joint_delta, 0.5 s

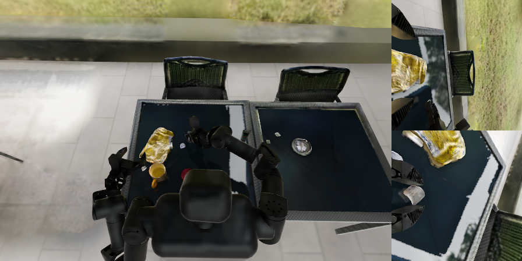R joints -63 -19 71 -83 -84 44 -34, 573 72 57, 58 39 -72, 55 -83 -1, 37. L joints 25 11 48 -159 29 62 -34, 370 333 229, 92 -26 -30, -27 -96 2, 94. Camera -115 26 1223, 52 1 -86, 1 -100 0

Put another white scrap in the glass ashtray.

R493500508495495493499494
